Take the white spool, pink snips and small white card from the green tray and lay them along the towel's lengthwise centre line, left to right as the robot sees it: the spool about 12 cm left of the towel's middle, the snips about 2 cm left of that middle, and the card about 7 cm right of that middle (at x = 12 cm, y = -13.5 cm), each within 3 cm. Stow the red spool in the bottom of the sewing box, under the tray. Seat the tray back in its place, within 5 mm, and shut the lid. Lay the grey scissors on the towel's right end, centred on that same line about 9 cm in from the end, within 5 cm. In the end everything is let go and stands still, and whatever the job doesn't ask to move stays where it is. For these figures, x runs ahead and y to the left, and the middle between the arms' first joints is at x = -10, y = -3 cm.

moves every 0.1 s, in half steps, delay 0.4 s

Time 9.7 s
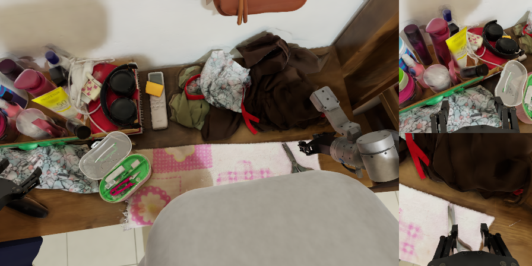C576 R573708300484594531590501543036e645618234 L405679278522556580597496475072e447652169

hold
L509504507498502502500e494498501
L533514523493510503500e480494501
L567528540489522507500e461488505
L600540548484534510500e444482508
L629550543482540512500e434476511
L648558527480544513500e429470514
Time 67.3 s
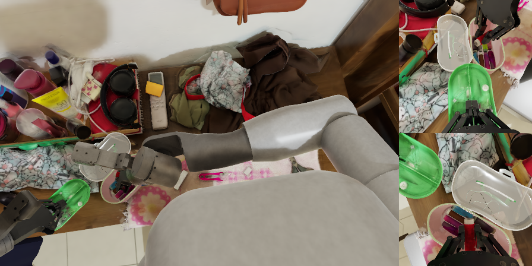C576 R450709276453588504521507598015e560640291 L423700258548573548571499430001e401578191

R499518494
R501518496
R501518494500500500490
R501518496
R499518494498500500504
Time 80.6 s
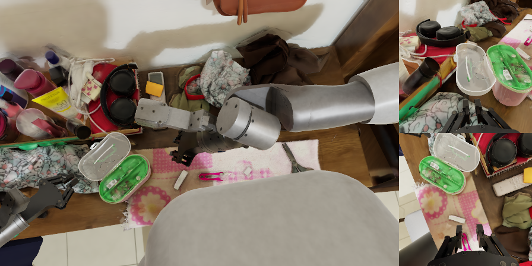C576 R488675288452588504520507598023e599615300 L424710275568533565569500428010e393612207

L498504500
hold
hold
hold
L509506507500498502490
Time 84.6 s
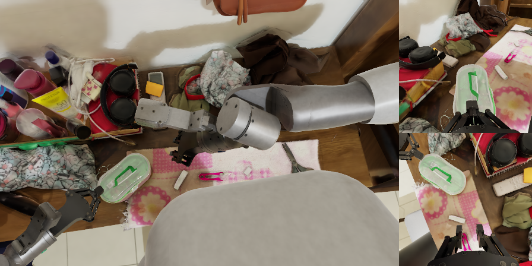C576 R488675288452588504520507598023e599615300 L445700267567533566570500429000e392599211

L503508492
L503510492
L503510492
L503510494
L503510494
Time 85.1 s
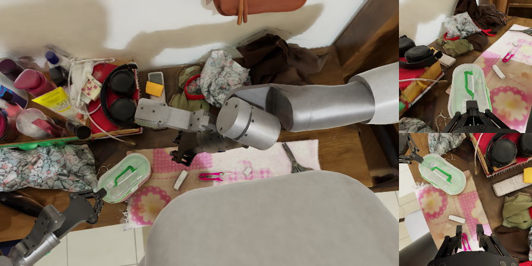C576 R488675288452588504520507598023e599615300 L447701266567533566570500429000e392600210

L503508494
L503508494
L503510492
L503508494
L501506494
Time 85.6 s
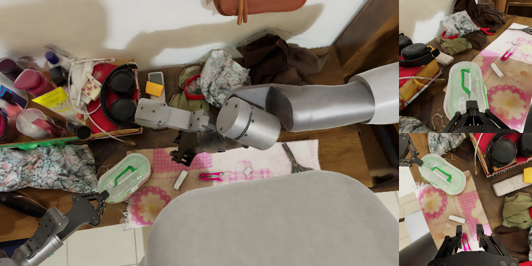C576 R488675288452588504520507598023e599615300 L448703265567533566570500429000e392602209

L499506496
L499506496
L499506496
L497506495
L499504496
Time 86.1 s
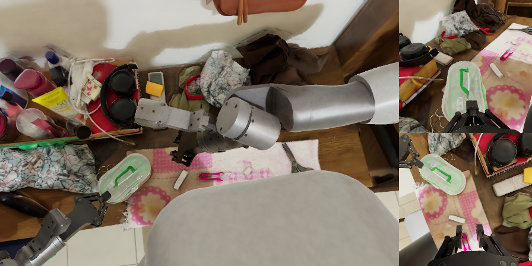C576 R488675288452588504520507598023e599615300 L449704265567533566570500429000e392601210

L499504496
L497504495
L491480491498500502535
L486454486498500502535
L472434468500502500528
L457432449500502500509
L446440442
L444436454
L461450474e525464407
L476464486505496497500e518480432
L488480498505496497500e509496463
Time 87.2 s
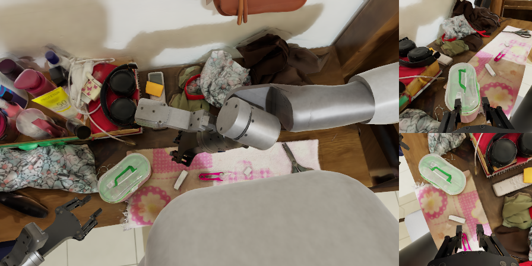C576 R488675288452588504520507598023e599615300 L441692255568536564569499428034e393589211

L495492505
L497496506
L499496504
L499496504
L500496502
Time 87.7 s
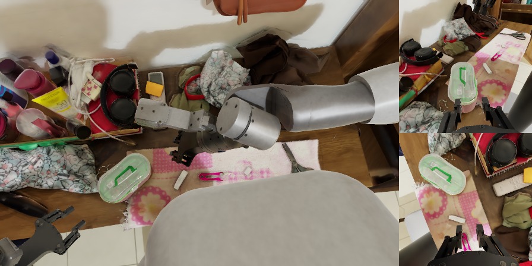C576 R488675288452588504520507598023e599615300 L436686251568535565570499428034e396584200

hold
hold
hold
hold
hold
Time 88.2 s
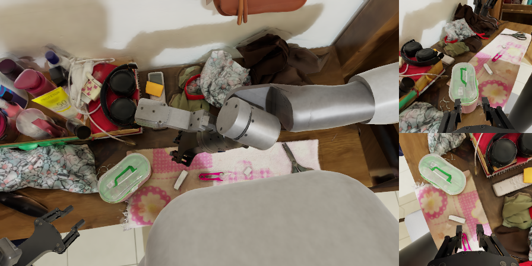C576 R488675288452588504520507598023e599615300 L436686252568534565570499428034e396584200

hold
hold
hold
hold
hold
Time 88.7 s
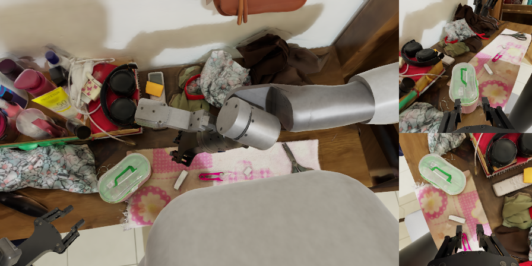C576 R488675288452588504520507598023e599615300 L436686252568534565570499428034e396584200

hold
hold
hold
hold
hold
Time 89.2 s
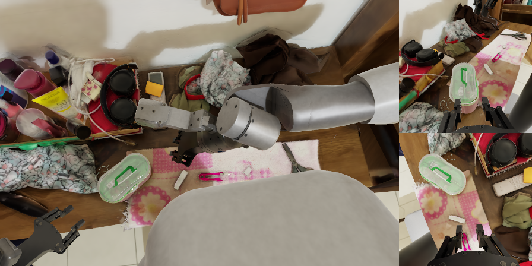C576 R488675288452588504520507598023e599615300 L436686252568534565570499428034e396584200

done
